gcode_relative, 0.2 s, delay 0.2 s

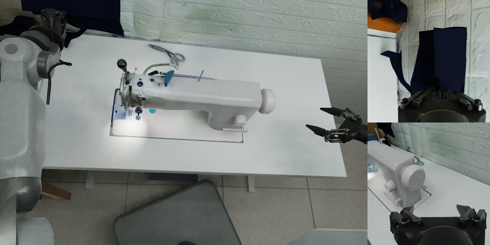R 291 -453 198, 75 31 -59, 36 -93 -4, 89. L 834 156 242, 82 -35 -46, 42 -18 89, 9. Camera 211 144 865, 28 -27 -92, -39 -91 15

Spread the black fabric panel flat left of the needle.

T2 G91 G1 X-10.1 Y2.7 Z-5.6 A-0.1 B-0.2 C0.9 S0.0
